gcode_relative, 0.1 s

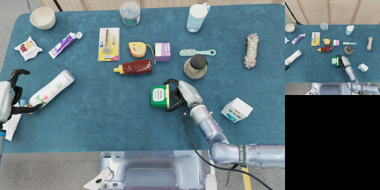R 379 -68 38, -1 93 -37, 100 0 -1, 102, tips -34 70 129, -42 160 127, -41 81 83, -51 85 62, -65 76 51. L 338 355 227, 55 -39 -74, 83 26 49, 90, tips -17 72 137, -10 152 144, 11 77 95, 23 85 78, 40 86 69. Camera 150 0 715, 33 4 -94, 1 -100 -4

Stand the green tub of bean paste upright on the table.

T1 G91 G1 X0.3 Y2.5 Z-1.5 A0.0 B0.0 C0.0 S101.4
T2 G91 G1 X0.0 Y0.0 Z0.0 A0.0 B0.0 C0.0 S94.9
